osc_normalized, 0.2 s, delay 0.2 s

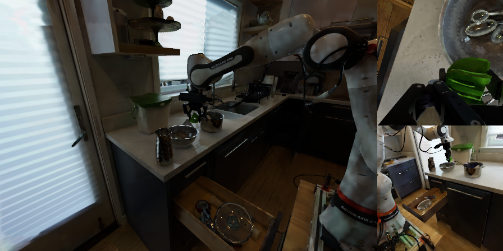R 693 14 142, 8 -11 -99, 91 40 3, 55. Camera 172 651 443, 62 -69 -38, -74 -67 1

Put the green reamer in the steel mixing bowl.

[0.054, 0.077, -0.136, 0.046, 0.020, -0.080, 0.66]
